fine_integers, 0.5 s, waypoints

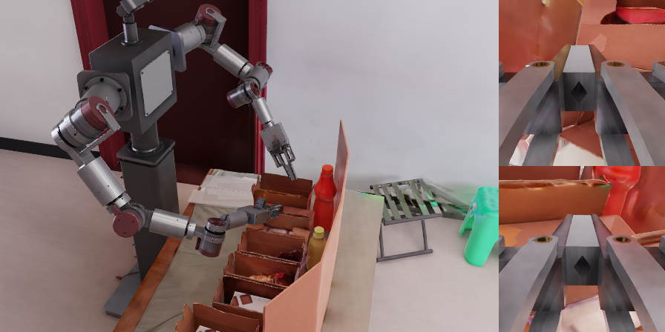R 505 -62 205, 32 87 -39, 95 -27 16, 0. L 519 57 270, 55 -29 -78, -83 -28 -48, 0. Camera 903 -1478 1393, -28 78 -56, 94 34 0
50508,-6160,20495,-17147,-14387,-12874,0,51877,5745,26989,-22030,18042,-9742,0

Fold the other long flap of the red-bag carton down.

50155,-3655,19480,-18884,-16244,-12495,0,51883,5742,27001,-22028,18041,-9745,0
